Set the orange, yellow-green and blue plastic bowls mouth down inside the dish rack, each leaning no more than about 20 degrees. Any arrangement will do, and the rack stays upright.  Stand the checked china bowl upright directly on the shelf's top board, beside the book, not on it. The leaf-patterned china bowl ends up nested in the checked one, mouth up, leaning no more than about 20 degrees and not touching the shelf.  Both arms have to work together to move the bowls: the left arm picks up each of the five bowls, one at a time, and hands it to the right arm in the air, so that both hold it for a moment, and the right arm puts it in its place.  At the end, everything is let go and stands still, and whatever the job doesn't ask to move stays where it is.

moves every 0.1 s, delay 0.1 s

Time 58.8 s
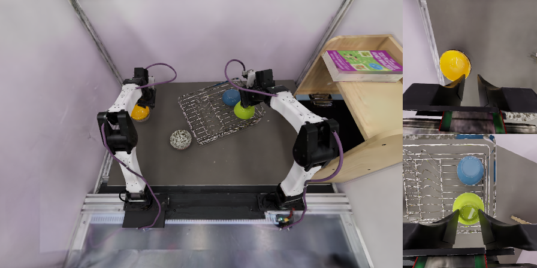C561 R550678398473572564592500538051 L418690404483588545598520498031

R504529500499500497490 L492518505500500504500
R505527499 L493517503500500503500
R505523499 L493516501
R506523497 L493516500
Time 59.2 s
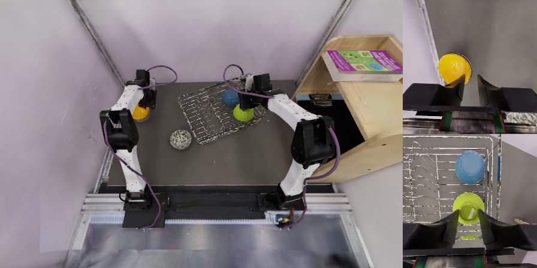C561 R550684398473572564592500539051 L417692405482587546598522498031

R508520496 L493515499
R509519496 L493514499
R509516496 L493513499
R510514496 L494512499
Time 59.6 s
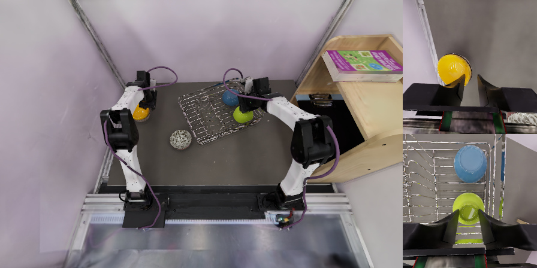C561 R551687398474573563592499539051 L417694405482587546598522497031

R510514495 L494511498
R510513495 L494511498
R509511495 L494510498
R507509496 L494510497
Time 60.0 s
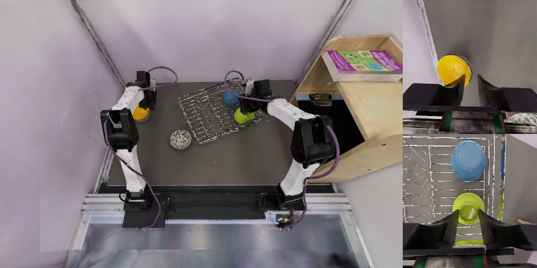C561 R552690397475573564592499539051 L417694405482587546598522497031

R505508496 L495509497
R505507495 L496506498
R504507495 L499502500
R504507495
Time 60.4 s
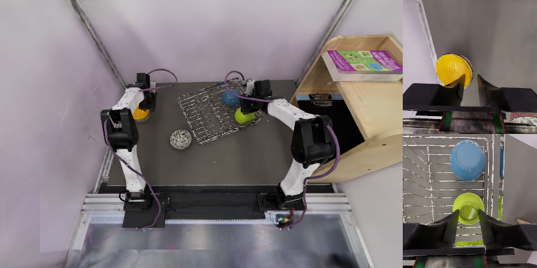C561 R553690397475573564592498539051 L415697405480587545597523498031

R504506495
R503503496
R503502496
R503502496
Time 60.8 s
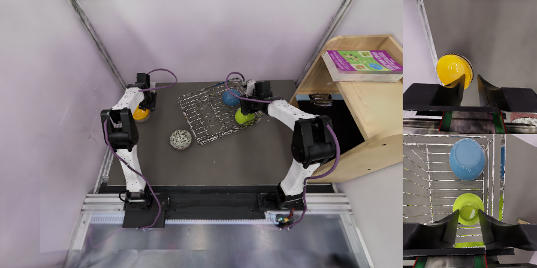C561 R553691397474572564592499539051 L415697405480587545597523498031

R503502496
R503502496
R503502496
R502502496
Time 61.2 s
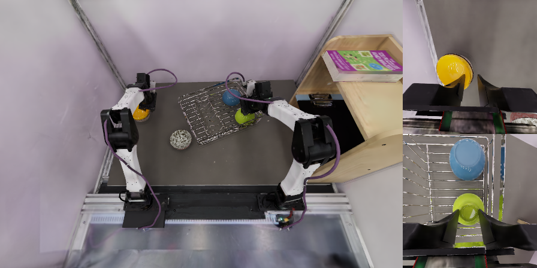C561 R553691397474572564592498539051 L415697405480587545597523498031

R502502496
R501502497
R501502497
R501502497
R500502497
R500502497
R500502498
